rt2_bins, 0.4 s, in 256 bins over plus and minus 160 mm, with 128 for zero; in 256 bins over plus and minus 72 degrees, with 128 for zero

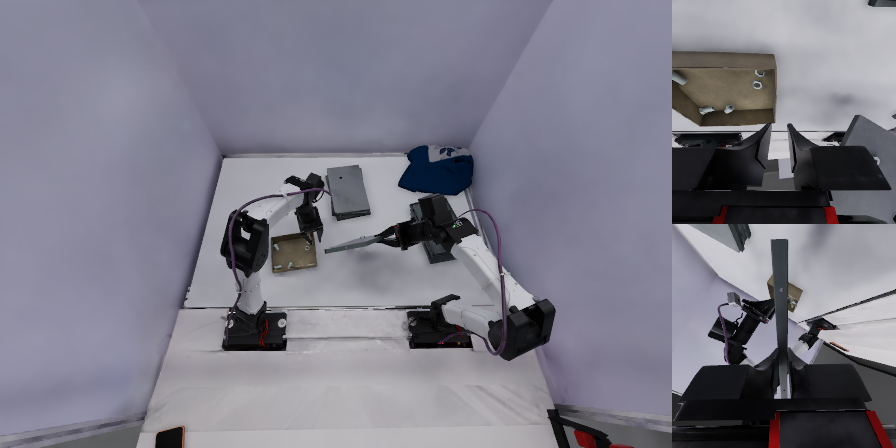R 212 -101 222, 26 67 -70, -85 -18 -49, 12. L 276 111 93, -7 -12 -99, 24 -97 10, 28. Camera -167 40 969, 50 -1 -87, -1 -100 0

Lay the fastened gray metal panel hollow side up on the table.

0 128 128 128 101 93 173 255 127 135 111 132 128 129 180
